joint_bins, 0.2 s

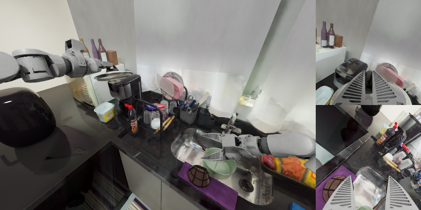R joints -85 -58 20 -124 2 -4 47, 475 -213 370, 52 56 -64, 83 -16 54, 99. L joints 0 83 38 -114 -111 24 19, 742 262 706, 91 -31 -27, -24 -93 27, 16. Base. Camera 60 25 894, 84 -2 -54, -3 -100 -1

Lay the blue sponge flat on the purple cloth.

128 128 128 128 128 128 128 213 128 128 128 128 128 128 128 0 126 122 131
